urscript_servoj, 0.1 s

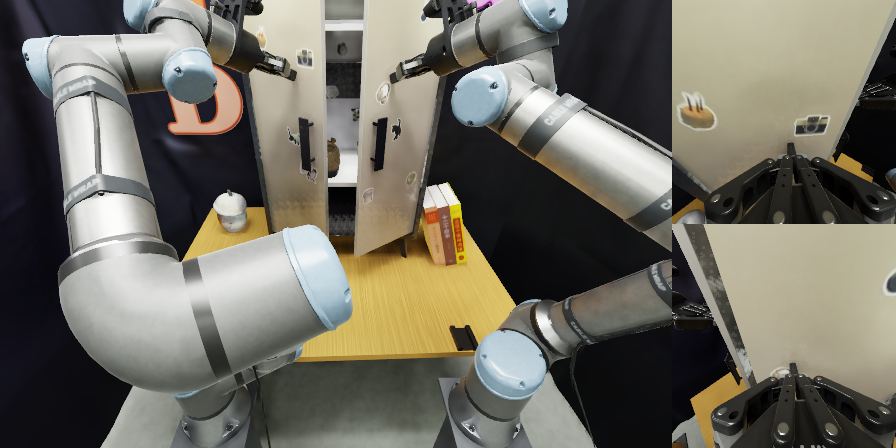R joints -49 -63 -98 -45 90 0, 436 -105 663, 68 59 -43, 66 -75 0, 0. L joints -61 -61 -93 -83 31 52, 437 135 669, 66 -62 -42, -69 -73 0, 1. Camera -342 28 791, 82 1 -57, 0 -100 0
servoj([-0.8570, -1.0978, -1.7050, -0.7843, 1.5778, -0.0082]) # right
rq_move(254) # right
servoj([-1.0699, -1.0572, -1.6198, -1.4557, 0.5358, 0.9146]) # left
rq_move(253) # left

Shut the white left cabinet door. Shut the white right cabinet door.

servoj([-0.7901, -1.1284, -1.6912, -0.7627, 1.4547, 0.0457]) # right
rq_move(255) # right
servoj([-1.1825, -1.0901, -1.6528, -1.1806, 0.6488, 0.6625]) # left
rq_move(255) # left
